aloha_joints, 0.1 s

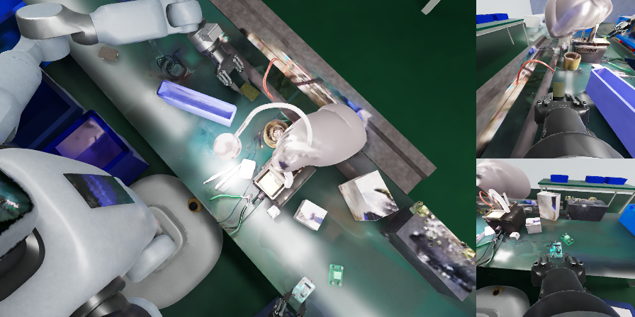R joints -140 53 70 118 46 -10 -14, 224 -466 63, 70 6 -71, 9 -100 0, 43. L joints 11 -49 34 -63 -28 5 58, 553 113 22, 11 -73 -67, -99 -16 0, 41. Camera 247 -193 1010, 13 14 -98, 74 -68 0
[0.191, -0.847, 0.601, -1.104, -0.485, 0.091, 1.012, 0.39, -2.439, 0.928, 1.224, 2.064, 0.806, -0.167, -0.242, 0.41]

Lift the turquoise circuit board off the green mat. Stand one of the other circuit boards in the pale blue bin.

[0.239, -0.799, 0.576, -1.194, -0.516, 0.149, 0.921, 0.15, -2.440, 0.930, 1.226, 2.069, 0.807, -0.166, -0.243, 0.14]
